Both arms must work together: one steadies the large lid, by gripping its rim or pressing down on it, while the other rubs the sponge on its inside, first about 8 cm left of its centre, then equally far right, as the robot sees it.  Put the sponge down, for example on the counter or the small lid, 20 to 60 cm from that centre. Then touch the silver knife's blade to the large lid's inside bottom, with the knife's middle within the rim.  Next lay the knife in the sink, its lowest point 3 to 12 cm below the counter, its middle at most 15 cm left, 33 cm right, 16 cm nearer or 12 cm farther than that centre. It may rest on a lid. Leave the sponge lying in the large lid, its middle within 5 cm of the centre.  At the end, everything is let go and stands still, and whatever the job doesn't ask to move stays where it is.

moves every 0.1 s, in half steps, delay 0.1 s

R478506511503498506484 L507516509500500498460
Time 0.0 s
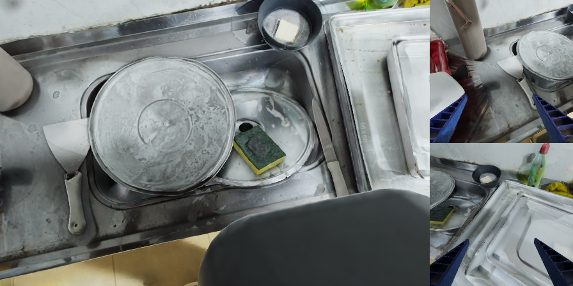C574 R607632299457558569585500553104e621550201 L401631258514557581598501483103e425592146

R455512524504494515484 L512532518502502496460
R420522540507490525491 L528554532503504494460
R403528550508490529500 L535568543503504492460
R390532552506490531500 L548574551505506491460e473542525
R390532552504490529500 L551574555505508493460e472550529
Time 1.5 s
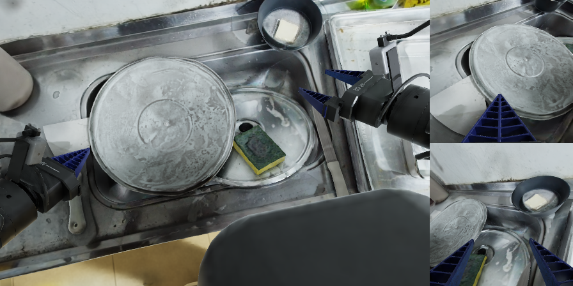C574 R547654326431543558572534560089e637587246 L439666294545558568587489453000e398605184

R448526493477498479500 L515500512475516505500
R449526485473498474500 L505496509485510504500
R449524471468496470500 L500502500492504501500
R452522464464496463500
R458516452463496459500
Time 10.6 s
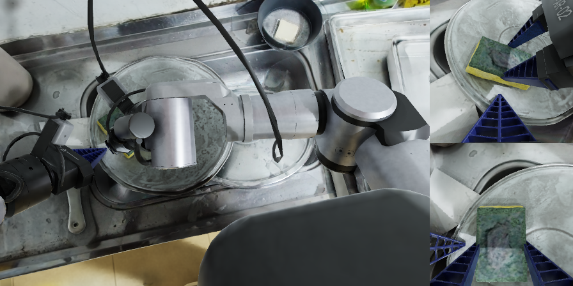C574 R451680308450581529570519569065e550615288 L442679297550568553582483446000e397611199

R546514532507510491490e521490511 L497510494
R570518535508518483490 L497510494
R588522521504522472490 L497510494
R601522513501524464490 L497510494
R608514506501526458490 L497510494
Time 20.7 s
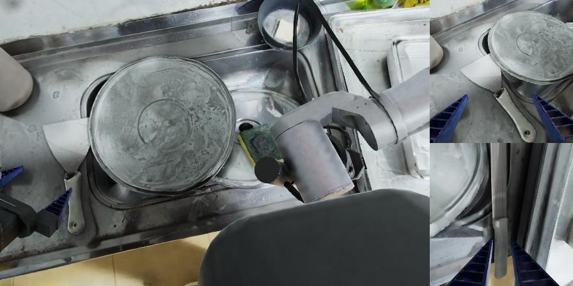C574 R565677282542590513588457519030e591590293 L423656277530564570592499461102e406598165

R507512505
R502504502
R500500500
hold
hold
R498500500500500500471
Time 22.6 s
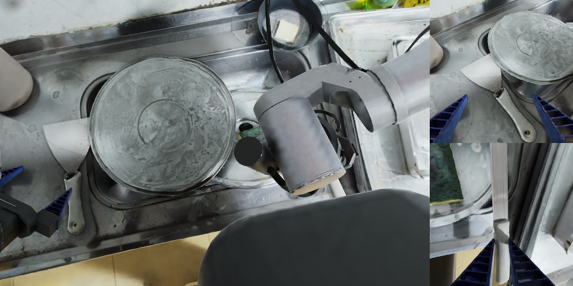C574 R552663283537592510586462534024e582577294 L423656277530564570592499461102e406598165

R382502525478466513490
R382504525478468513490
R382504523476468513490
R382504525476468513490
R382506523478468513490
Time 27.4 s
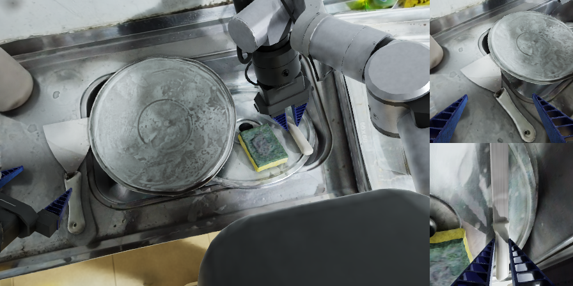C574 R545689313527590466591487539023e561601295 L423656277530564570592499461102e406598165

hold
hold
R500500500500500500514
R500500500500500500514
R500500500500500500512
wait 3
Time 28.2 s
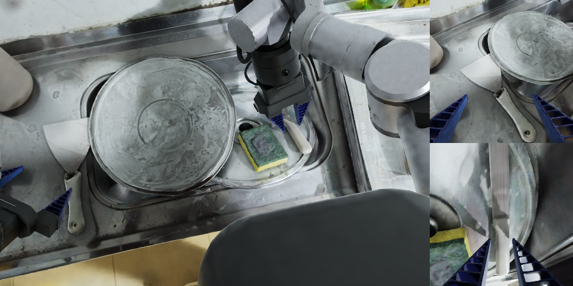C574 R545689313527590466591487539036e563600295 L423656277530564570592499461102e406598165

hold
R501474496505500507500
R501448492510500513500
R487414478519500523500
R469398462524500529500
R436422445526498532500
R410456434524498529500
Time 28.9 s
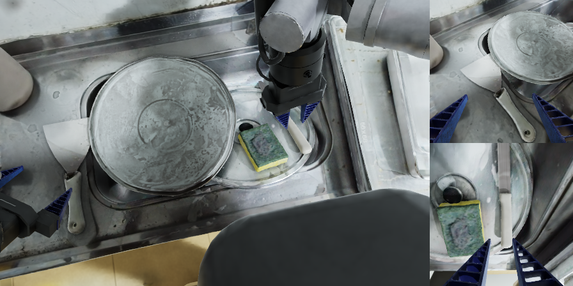C574 R541672308510598481594497534036e583585295 L423656277530564570592499461102e406598165

R425480442517496522500e523496495
R450486463512496514500e512508498
R476496481505498507500
R491498493
hold
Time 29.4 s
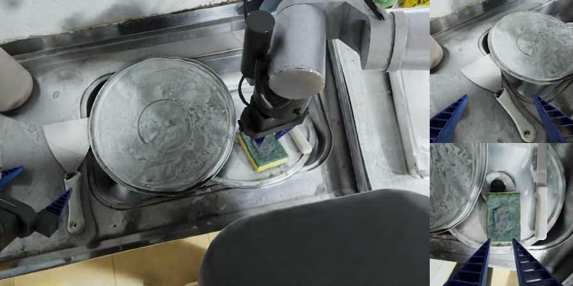C574 R527668298497600492594506535036e588581294 L423656277530564570592499461102e406598165

hold
hold
R499516504500500500540
R497532508500498500540
R499542506500498500537
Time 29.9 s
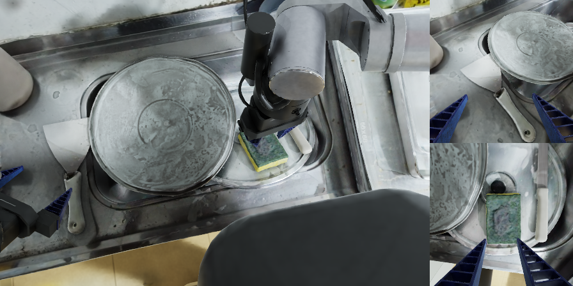C574 R527669299496600492593506536060e588583294 L423656277530564570592499461102e406598165

R499542506502500500518
R499548504500500498508
R500554500
R502546498e498536502
R502536498e500532500
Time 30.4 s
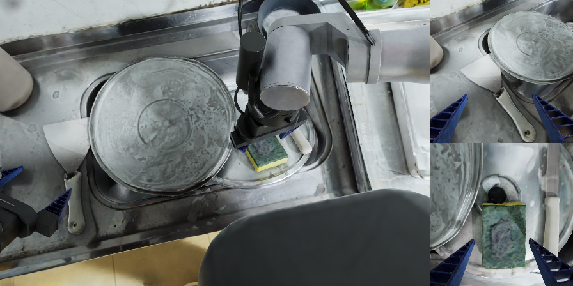C574 R527681300497600493593506537088e586588295 L423656277530564570592499461102e406598165

R498518500
R500506500
hold
hold
hold
R500500502502500500460
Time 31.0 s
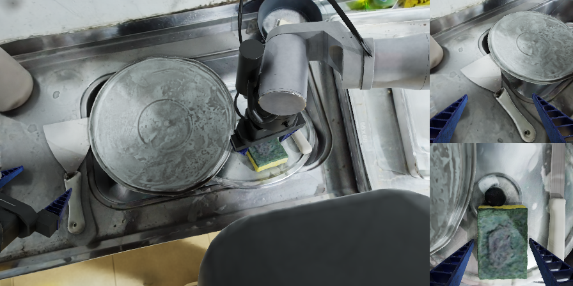C574 R527684300497600493593506536088e586592295 L423656277530564570592499461102e406598165

R500500500502500500460
R500500498500500500460
R500500500500500500460
R500500500500500500460
R500500500500500500460
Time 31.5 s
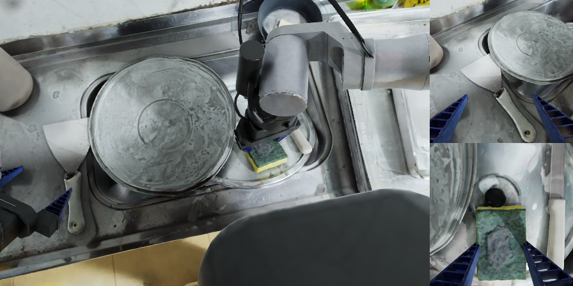C574 R527684300497600493593506536064e586592295 L423656277530564570592499461102e406598165

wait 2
R502474500
R504446501
R483418508504496502490
R463406509508492503490
R419444520513486506490
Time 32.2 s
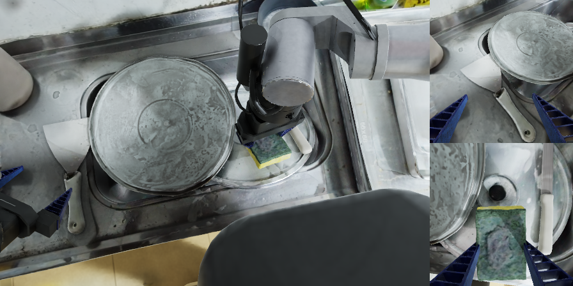C574 R526673300497600494593505537064e585587295 L423656277530564570592499461102e406598165

R386486526519480509490e418522514
R373506528519480509490e404538510
R374506526517482510490
R373506530519480509490
R375506530521480509490
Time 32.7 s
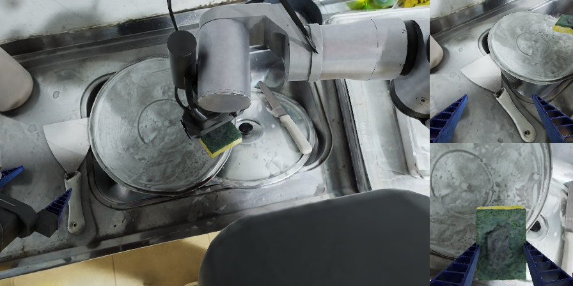C574 R497670307489599509584504554064e565590296 L423656277530564570592499461102e406598165

R394526527519482509490
R410544525517484506490e430544479
R439550518514488504490e450546481
R457548507507492505490
R481538508
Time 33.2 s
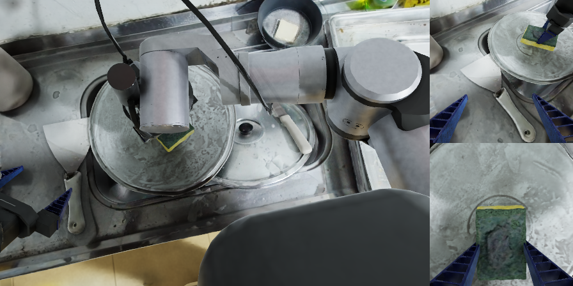C574 R473678312481596521575501566064e547597292 L423656277530564570592499461102e406598165

R496532501
R502516502
R502506500
hold
hold
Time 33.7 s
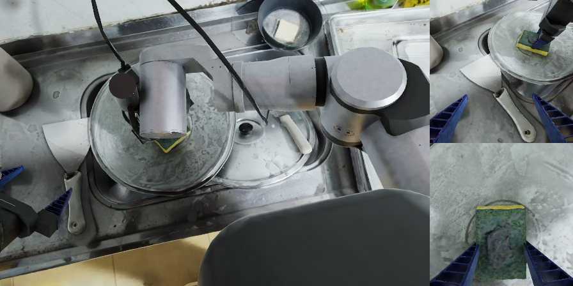C574 R472682313480595522574501567065e545599291 L423656277530564570592499461102e406598165

hold
R502502500500500498540
R500502500500500498540
R498500500500500500533
R498498502500500500513
hold
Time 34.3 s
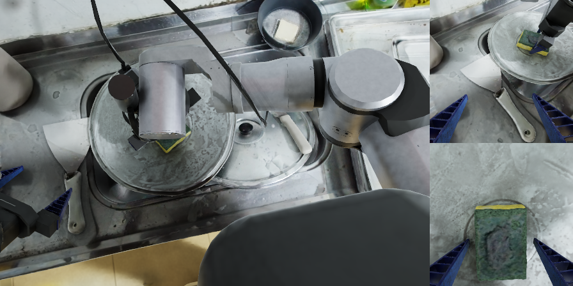C574 R472683313481596522574500567103e545600291 L423656277530564570592499461102e406598165

hold
hold
hold
R502478496
R505458493502502502500
R521430491502504502500
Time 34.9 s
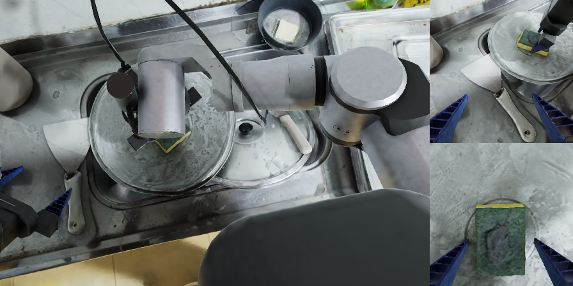C574 R472680312481596522575500566103e547598292 L423656277530564570592499461102e406598165

R538414485502504502500
R564424488503504504500
R587446485
R603458485502502500500e605494514
R601460485504504502500e604500503
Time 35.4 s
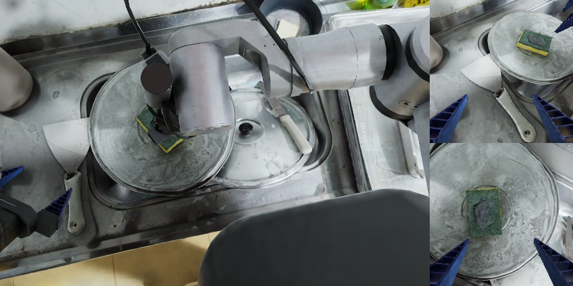C574 R488663310480595525578500563103e563589296 L423656277530564570592499461102e406598165

R595462486
R592462488502502502500
R566472488
R543482493502502502500
R519492494
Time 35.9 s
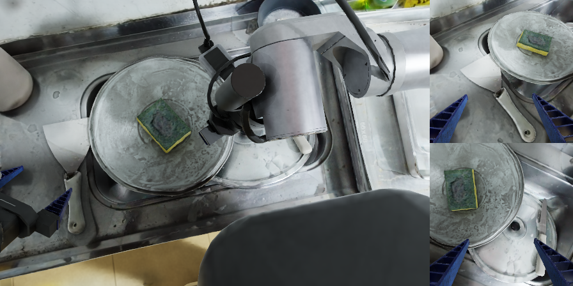C574 R510655307479594527580500560103e585586295 L423656277530564570592499461102e406598165

R506498497
Re498510502
Re498510502
hold
hold
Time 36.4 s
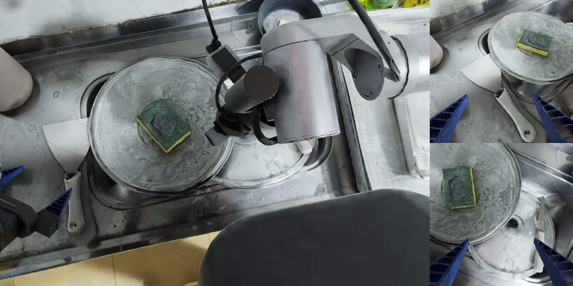C574 R511654307479594528580501560103e587586294 L423656277530564570592499461102e406598165

hold
hold
hold
hold
hold
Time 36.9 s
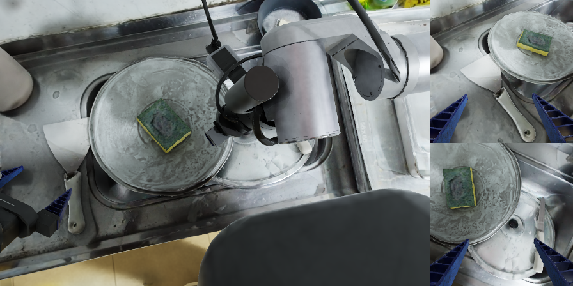C574 R511654307479594528580500560103e587586294 L423656277530564570592499461102e406598165

hold
hold
hold
hold
hold
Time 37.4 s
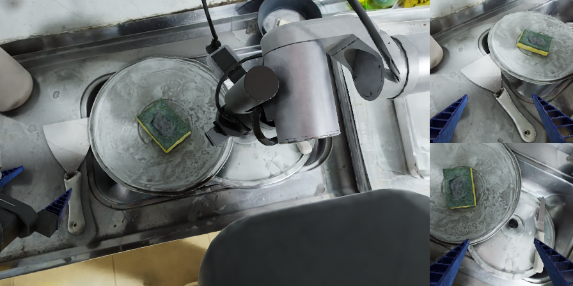C574 R511654307479594528580500560103e587586294 L423656277530564570592499461102e406598165

hold
hold
hold
hold
hold
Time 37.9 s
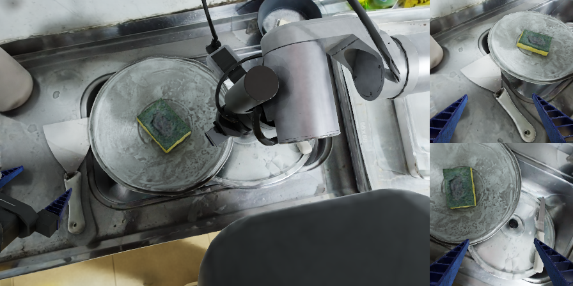C574 R511654307479594528580500560103e587586294 L423656277530564570592499461102e406598165

done
